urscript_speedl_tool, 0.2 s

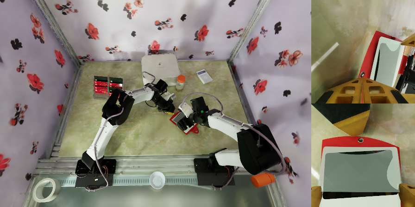R 170 821 369, -35 88 33, 71 2 70, 84. L 109 837 420, 71 62 -33, 55 -78 -28, 0. Camera 851, 0 86 50, 100 0 0

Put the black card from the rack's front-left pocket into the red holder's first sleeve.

speedl(in_tool([-0.024, -0.001, -0.013, 0.00, 0.00, 0.00]), a=5) # right
rq_move(42) # right
speedl(in_tool([0.001, 0.000, -0.003, 0.01, 0.02, -0.01]), a=5) # left
rq_move(255) # left
